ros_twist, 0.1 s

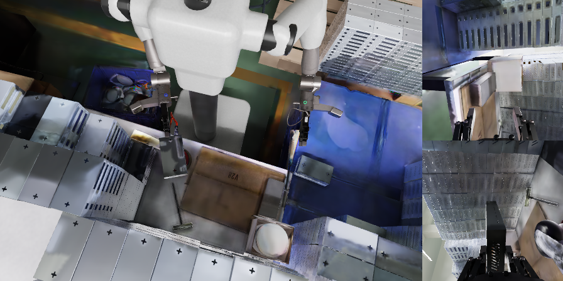R 234 -86 306, 91 41 -5, -4 -4 -100, 28. L 98 470 252, 94 14 -30, 31 -7 95, 57. Camera 537 180 1288, -32 -8 -94, -26 97 0

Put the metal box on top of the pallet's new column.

right_twist: {linear: {x: 0.010, y: 0.272, z: 0.030}, angular: {x: 0.08, y: 0.03, z: 0.98}}
right_gripper: {position: 0.000}
left_twist: {linear: {x: 0.073, y: -0.243, z: 0.075}, angular: {x: -0.07, y: -0.31, z: -0.19}}
left_gripper: {position: 0.058}
